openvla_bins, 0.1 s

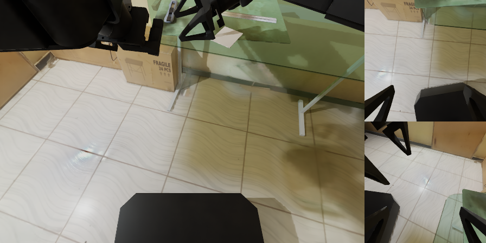R -2 -240 399, -86 35 38, -14 -86 49, 99. L -107 -167 371, 9 4 100, 98 15 -9, 99. Base. Camera 312, 0 -50 -87

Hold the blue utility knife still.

128 128 128 128 128 128 253 128 128 128 128 128 128 253 132 127 129
